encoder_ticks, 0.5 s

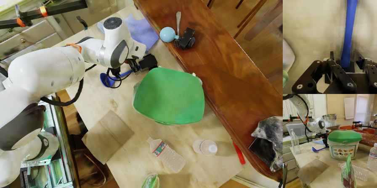R joints 4 24 23 -117 -36 138 43, 559 227 22, 15 -19 -97, -13 97 -21, 47. Camera 482 -124 945, 7 23 -97, 95 -30 0
2093,2327,2305,714,1642,3622,2540,47

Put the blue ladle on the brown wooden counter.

2091,2327,2304,710,1643,3643,2542,0
